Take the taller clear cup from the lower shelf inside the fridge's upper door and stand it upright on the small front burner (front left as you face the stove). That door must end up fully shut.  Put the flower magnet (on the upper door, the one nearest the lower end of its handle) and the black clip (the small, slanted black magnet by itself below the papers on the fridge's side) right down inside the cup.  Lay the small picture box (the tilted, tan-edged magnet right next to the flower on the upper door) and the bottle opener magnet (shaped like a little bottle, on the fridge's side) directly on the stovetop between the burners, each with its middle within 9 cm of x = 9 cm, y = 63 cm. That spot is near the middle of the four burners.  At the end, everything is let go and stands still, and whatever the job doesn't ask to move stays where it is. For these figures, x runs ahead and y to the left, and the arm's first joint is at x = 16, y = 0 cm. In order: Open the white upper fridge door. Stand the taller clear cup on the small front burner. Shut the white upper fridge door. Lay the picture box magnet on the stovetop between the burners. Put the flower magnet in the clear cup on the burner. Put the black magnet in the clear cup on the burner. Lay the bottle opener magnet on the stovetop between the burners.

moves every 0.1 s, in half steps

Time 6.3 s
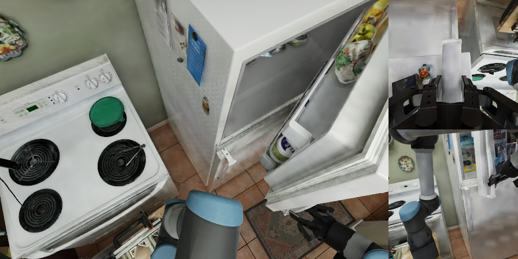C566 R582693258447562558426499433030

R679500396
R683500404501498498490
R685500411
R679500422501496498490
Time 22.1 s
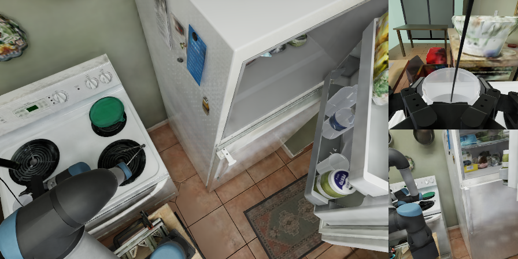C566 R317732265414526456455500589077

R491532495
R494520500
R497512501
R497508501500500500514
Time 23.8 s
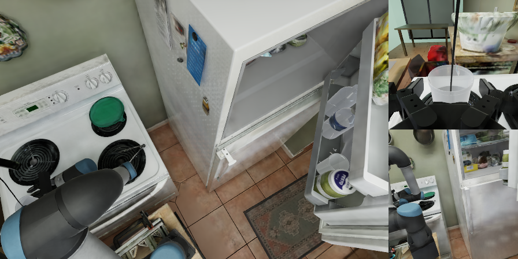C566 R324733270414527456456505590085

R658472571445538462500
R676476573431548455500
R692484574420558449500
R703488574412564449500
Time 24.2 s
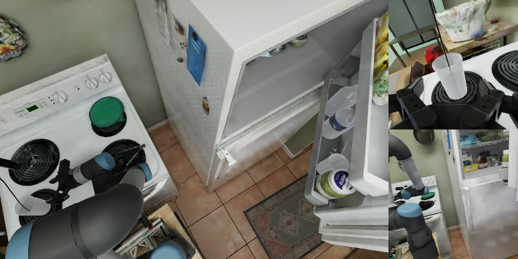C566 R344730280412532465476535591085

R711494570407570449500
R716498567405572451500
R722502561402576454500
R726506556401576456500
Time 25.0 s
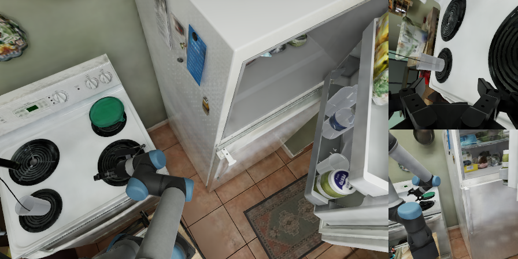C566 R399730295413548489543585530080

R754494498400578472500
R758486489401578475500
R758476474405578480500
R757468465408580483500
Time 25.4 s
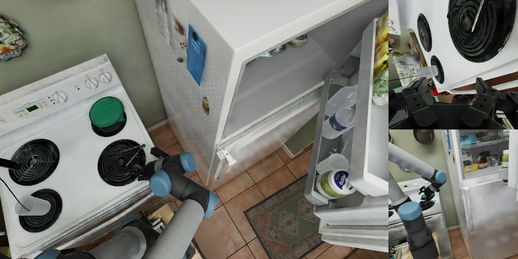C566 R430730295416554495554581478075

R755460452415580488500
R754454443420582492500
R752448432427582496500
R748446424432584500500
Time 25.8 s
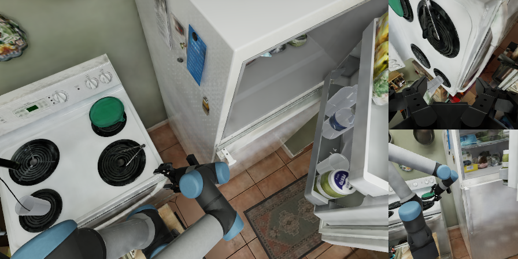C566 R461725290418558504542564436075

R744444412438586502500
R740442404444586504500
R734442392450588504500
R730440382454588505500
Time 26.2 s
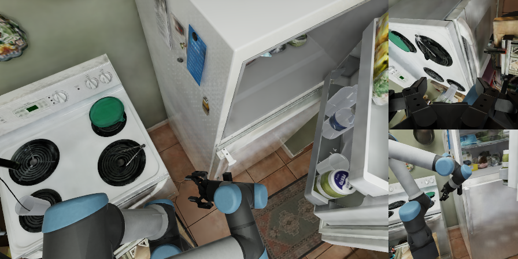C566 R490718279422560519513546412075

R725440372458586505500
R720438364460586505500
R714438356464584507500
R712436350466582507500
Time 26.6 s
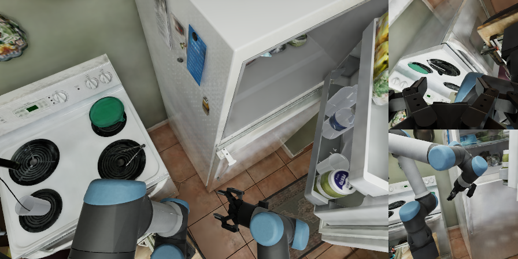C566 R518711264431563536479530407075

R709436347470580509495
R707434345471576509495
R709434345475572511494
R710434348477570511490
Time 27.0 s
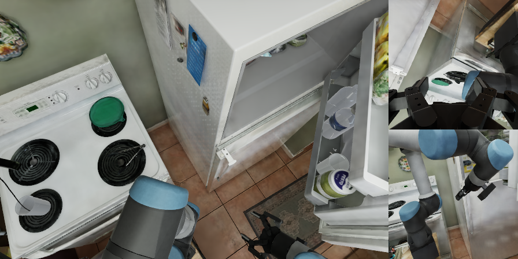C566 R543703246442565549449518416070

R715436354479566512500
R717438359482564511500
R723442367483562511500
R727446373486560510500
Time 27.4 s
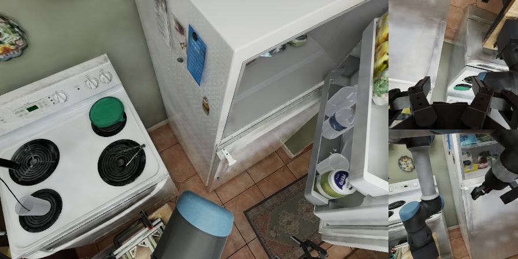C566 R570695229453567557428509431065

R735450382489558509500
R739454389489556509500
R737458399491552508500
R734462409491550508500
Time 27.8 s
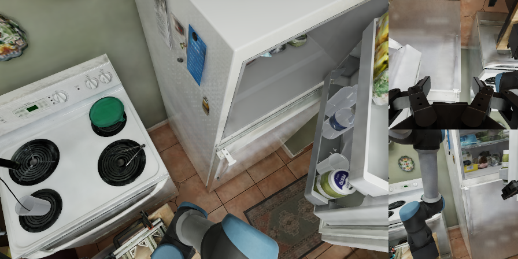C566 R598689216465569563414503449065

R696470427494542506500
R659476444494534504500
R605484464497524503500
R565490478499514502500
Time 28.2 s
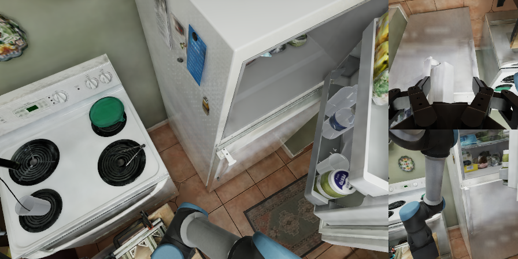C566 R619686209473570566407500463065

R534496488500508500500
R517498493
R508498496
hold
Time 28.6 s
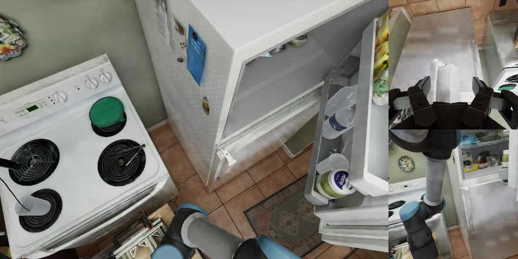C566 R622686208475570567406500465065

hold
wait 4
R504504520502490501500
R508510539501480503500
R518518576505462504500
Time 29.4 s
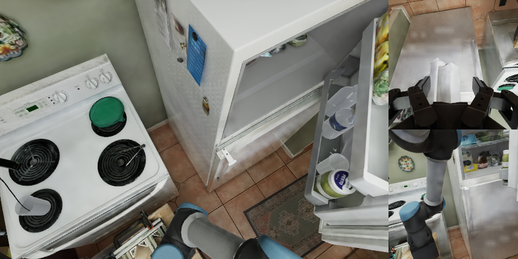C566 R623686209473569567407500462065

R527524606507446504500
R532530629507436504500
R534534643509430505500
R520536634507438504494
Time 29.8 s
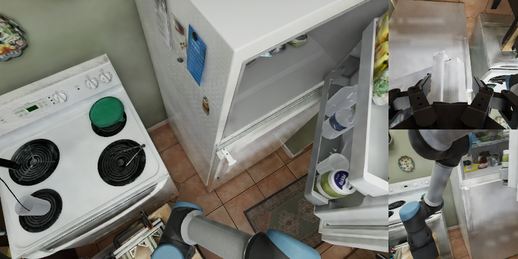C566 R626689223456567560419499442065

R505540620507446504494
R490536592505464504490
R479532567504476501490
R481522542502486501481
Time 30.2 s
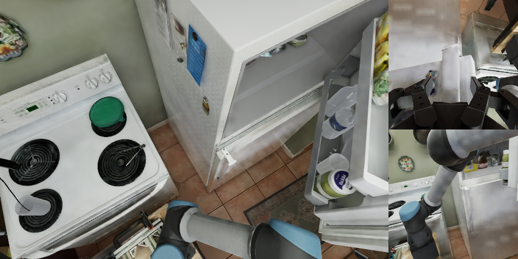C566 R626694235445565553430500428057

R485516525500492500482
R489508513500496500478
R493502508500498500479
R494498506500498500485
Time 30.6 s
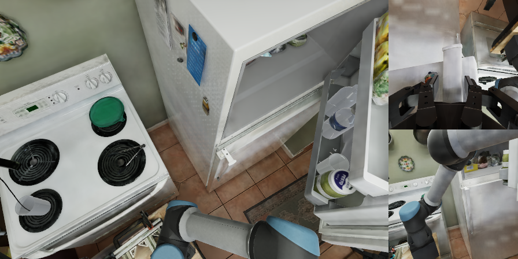C566 R625695237444564552432500427037

R494496504500498500487
R494496504500498500466
R497496503500500500467
R499498504501500498470
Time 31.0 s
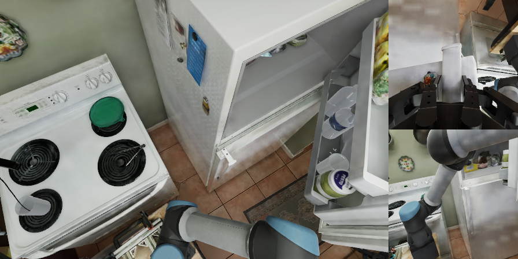C566 R624695237444564552432499427030

R499498504501500498470
R499498504501500498470
R501498504
R501498504
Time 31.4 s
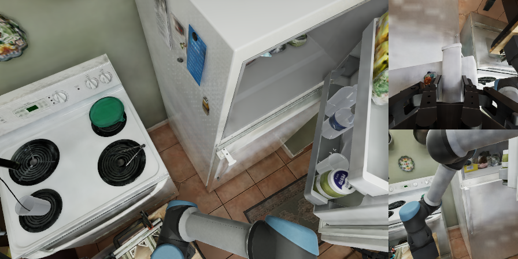C566 R624695237444565552432500427030

R501498503
R501498503
R501498503
R484498509500504500490
R465498516500508500490
R428500530500514500490
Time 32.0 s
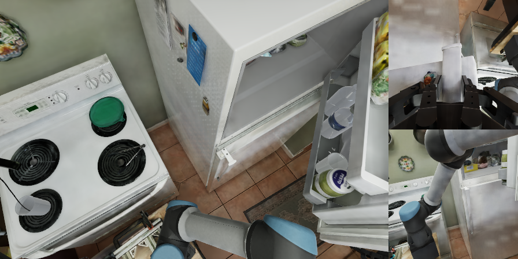C566 R622695238445565552431500427030

R399500542500518500490
R371502557500524500490
R351504570502526501490
R343504577502528501490
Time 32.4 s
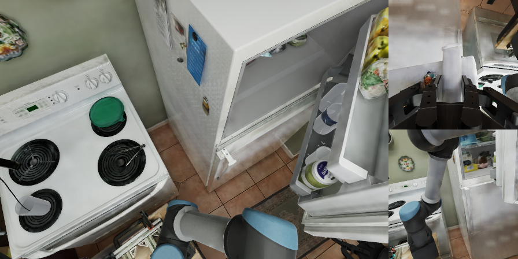C566 R608695243449565556426500433030

R341504583502530501490
R346502587502530501490
R349502590502530501490
R354502594500530500490
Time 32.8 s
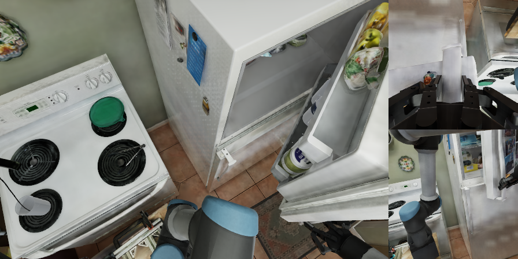C566 R589696253456565562418500442030

R357502597500530500490
R362502601500530500490
R365502604500530500490
R368502607502528501490
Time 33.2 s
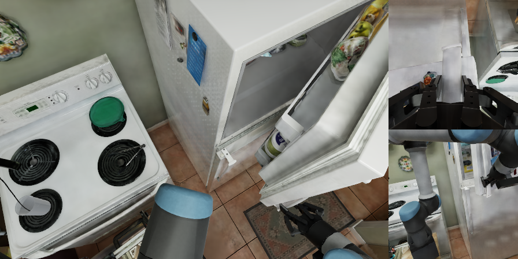C566 R572696265464565567412500453030

R371502610502528501490
R376502614502528501490
R378502617502528501490
R383500619502528501490
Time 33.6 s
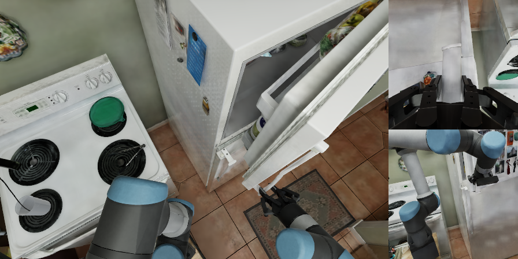C566 R557696279472565571407500463030

R390500617502528501490
R401500610502524501490
R412500603501522503490
R425500591501520503490
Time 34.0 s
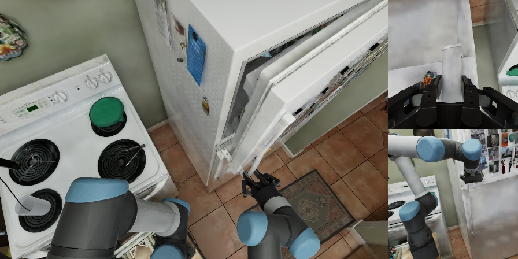C566 R544696293480564574404500473030

R436500582499516502490
R447500569499514502490
R457500559499512502490
R464500549500510500490
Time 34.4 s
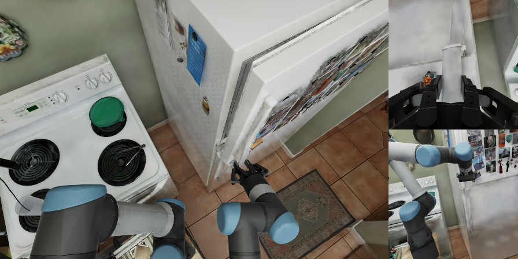C566 R537696302484564575402500479030

R471500543500510500490
R475500536500508500490
R480500529499506502490
R487500519
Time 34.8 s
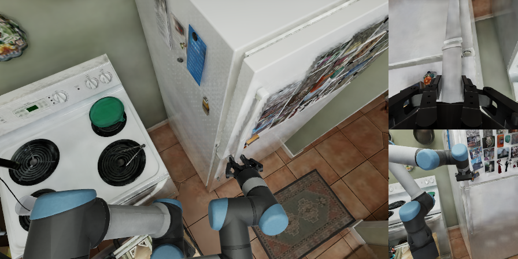C566 R534696306486564575402500482030

R495500509
R499500504499502502528
R499500502500502500528
R500500500500502500528
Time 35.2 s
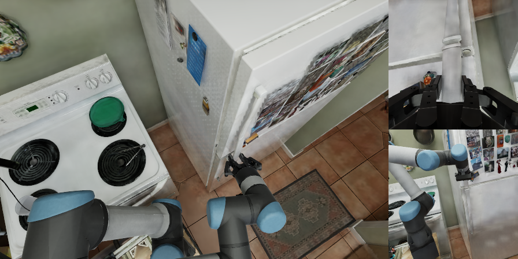C566 R534696307487564575402500483032

R501500498500502500528
R501500498499500502524
R503500499499500502508
hold
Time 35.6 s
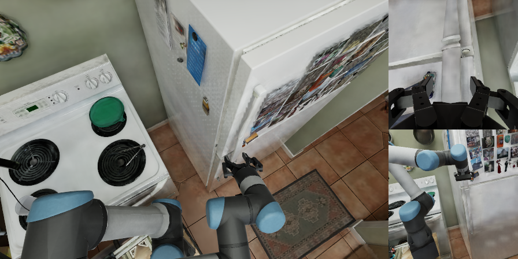C566 R533696307487564575402500483058

R504500499
R504500499
R504500499
hold
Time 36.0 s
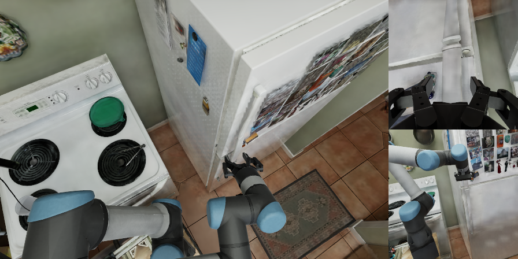C566 R534696307486564575402500483058

hold
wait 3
R502498494502496501500
R504496489504494501500
R512490477511486506500
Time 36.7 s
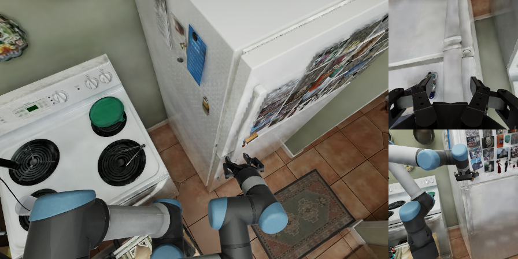C566 R534696307485564575402499482058

R521486465515480511500
R536482464518482534500
R548480464520484553500
R560482485520496585495
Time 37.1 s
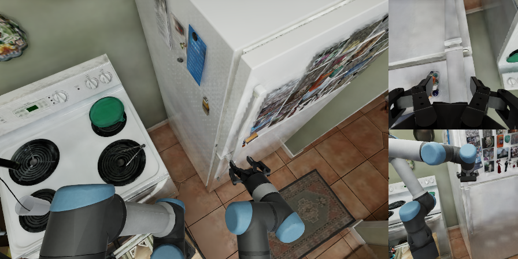C566 R538695302473557578404489474058

R570484507517504611495
R574486532512514633493
R578490550505518646490
R579494561499520650494
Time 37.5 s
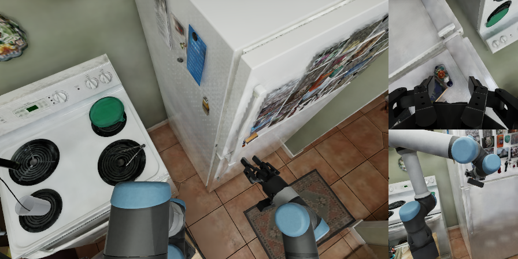C566 R546693305452532582420445475052

R580498568495522650495
R568500559492518628500
R558502552492514605500
R539502534493508571500
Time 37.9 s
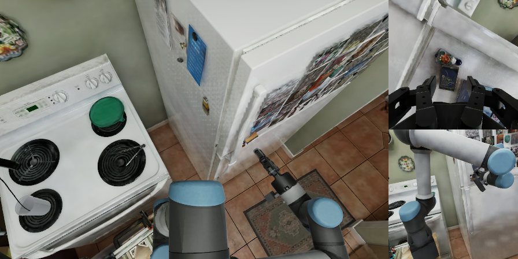C566 R555692312448506585460410482048

R524502523494504542500
R513502513496502524500
R506502508498502512500
R502502505498502506500
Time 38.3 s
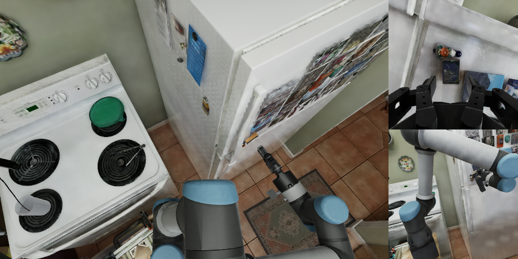C566 R557692314449501586472405484048

hold
hold
hold
hold
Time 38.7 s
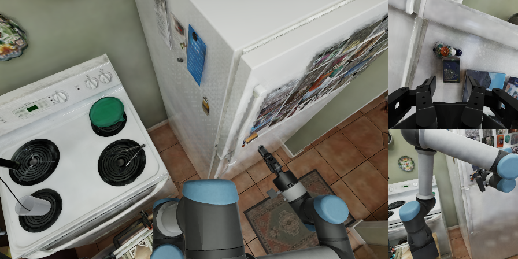C566 R557693314450500586473405485048

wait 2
R490500511
R484500522
R473500542
R465500560
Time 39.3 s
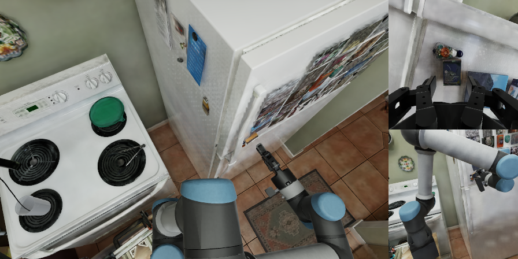C566 R555693317450500586473405485048

R465500558
R469500555
R477498537
R486498523
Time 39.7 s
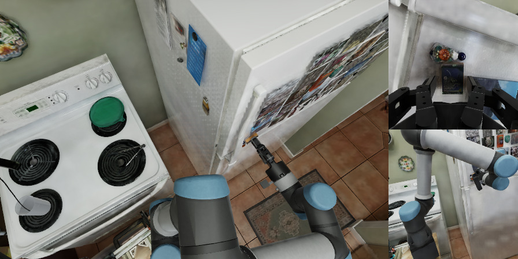C566 R552693323450500586473405485048

R492498512
R496498505
R497498503
R499496502
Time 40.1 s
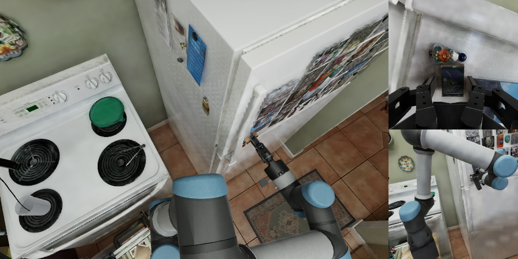C566 R551693324450500586473405485048

hold
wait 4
R501500498502500501460
R503500499502500501460
R503500499502500501460
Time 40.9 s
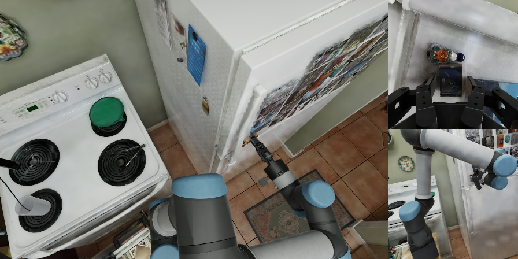C566 R551693324450500586473405484041

R503502497
R510504484500498500466
R517504470501498498469
R525508433499496489469
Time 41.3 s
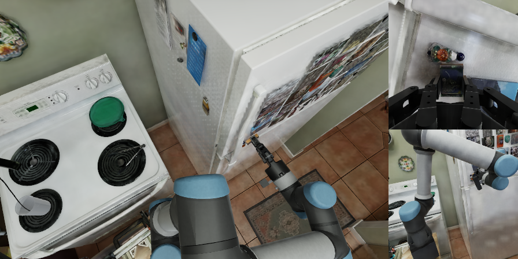C566 R552693323449500586473405484031

R532512399501494479469
R512526358498486461490
R489536329497480446490
R437550324494470437490
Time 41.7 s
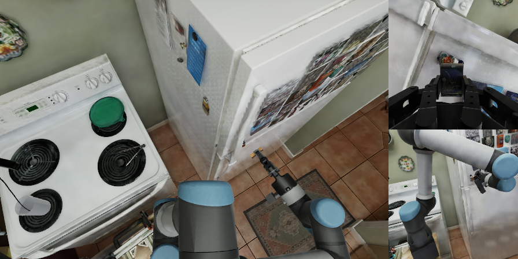C566 R554695308445507583461410482031

R391560330492462432490
R346570363489454433490
R313576392487450439490
R291578433489444446490
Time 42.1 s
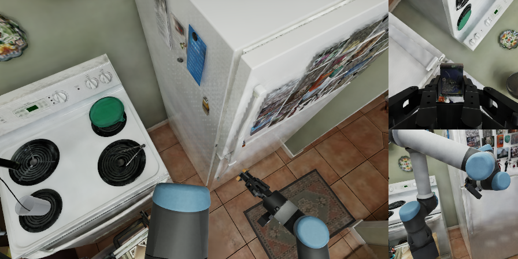C566 R538702290436526572441423476031

R278580462489440452490
R271578489491436457490
R267578509494432462490
R265574521497430465490
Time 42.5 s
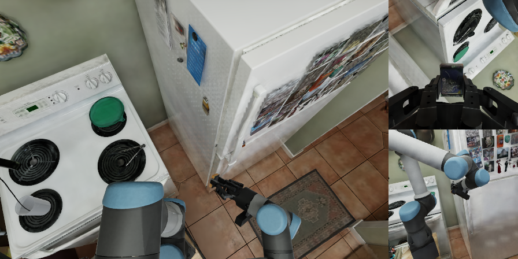C566 R511711288426542553436433462031

R265572527500426468490
R263566527503424472490
R261562524505420474490
R259556519508418475490
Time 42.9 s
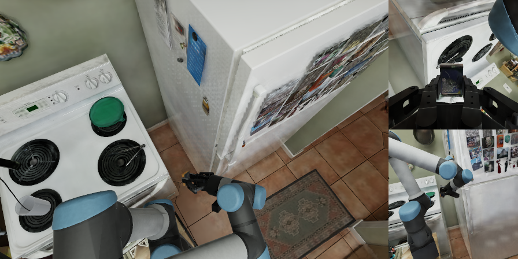C566 R483719292419551528443441442031

R257552512510414476490
R256544508515410475490
R256538503517408476490
R256530503520406477490
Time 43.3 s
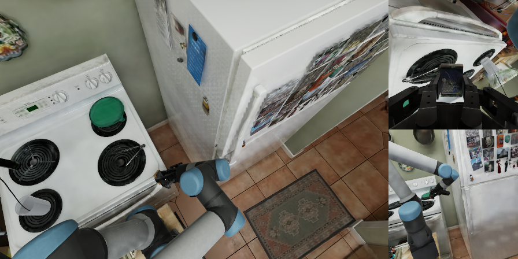C566 R454725294419559500464450421031

R255524505524404479490
R255518507527406482490
R254514509529406483490
R254512509533410484490
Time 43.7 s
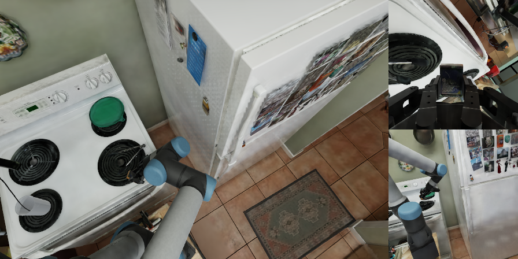C566 R425727295429567476495461408031

R254512509535412484490
R252518508537414485490
R252524508539416484490
R257540512544418481490
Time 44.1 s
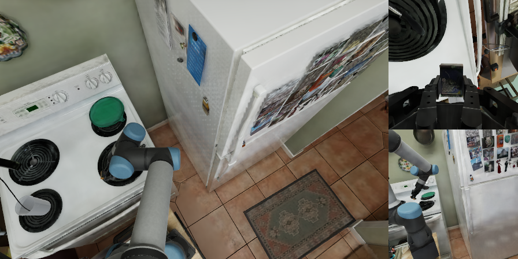C566 R396729297446576463527474407031

R260554515549420479490
R273580526557422475490
R285602536561424470490
R313628546562432466490
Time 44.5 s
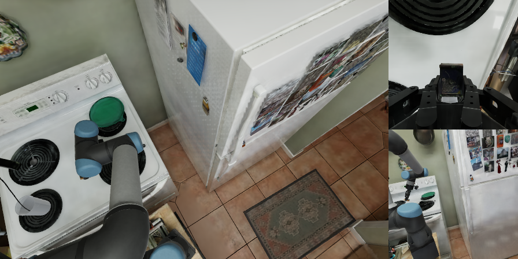C566 R370738300467588467555490417031

R338648553563438464490
R381644546553454469490
R416636537541466474490
R447606524527480484490
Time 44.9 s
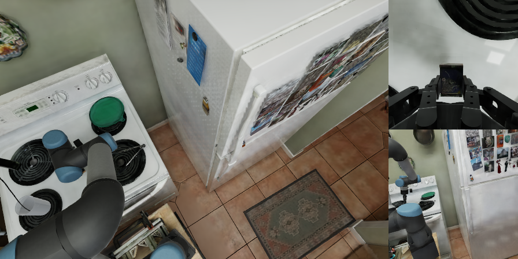C566 R354755306485597482571498430031

R470582513516488491490
R483552507508494494490
R490532503
R496516501
